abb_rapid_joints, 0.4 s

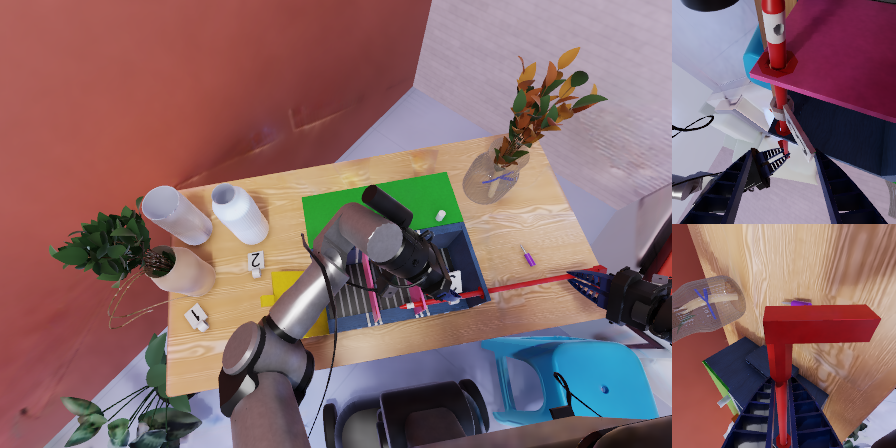R joints 39 -42 -24 -116 -92 47 -39, 257 -381 146, 65 30 -70, -73 1 -68, 12. L joints -51 25 -39 -88 87 81 -60, 292 -96 201, -31 -64 -70, 92 -1 -40, 61. Camera 199 138 895, 37 -2 -93, -19 -98 -5
T_ROB_R: MoveAbsJ [39.5,-41.7,-24.1,-116.1,-92.2,46.8,-39.1], vmax, fine, tool0;
T_ROB_R: g_MoveTo 11.5;
T_ROB_L: MoveAbsJ [-51.4,24.8,-39.0,-87.6,87.2,80.8,-60.0], vmax, fine, tool0;
T_ROB_L: g_MoveTo 61.1;

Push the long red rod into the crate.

T_ROB_R: g_MoveTo 0.0;
T_ROB_L: MoveAbsJ [-51.9,26.3,-37.7,-88.6,88.6,82.2,-60.3], vmax, fine, tool0;
T_ROB_L: g_MoveTo 62.3;
